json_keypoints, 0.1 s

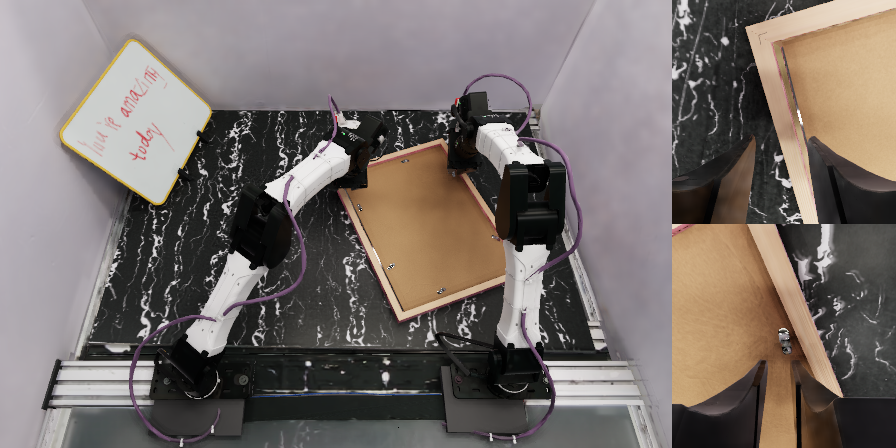R 529 -278 43, 46 0 -89, -4 -100 -2, 18. L 462 12 61, 51 12 -85, 11 -99 -7, 39. Camera -189 33 957, 51 0 -86, 0 -100 0
{"right": {"points": [473.6, -278.1, 149.6, 530.0, -259.2, 43.6, 528.5, -297.6, 43.0]}, "left": {"points": [401.0, -2.4, 163.6, 465.2, -17.3, 59.0, 458.9, 40.8, 63.3]}}

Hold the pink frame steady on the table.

{"right": {"points": [471.6, -278.0, 150.5, 528.2, -258.4, 44.7, 526.7, -298.1, 44.0]}, "left": {"points": [420.1, -0.5, 151.0, 496.1, -3.9, 53.8, 476.0, 50.1, 53.4]}}
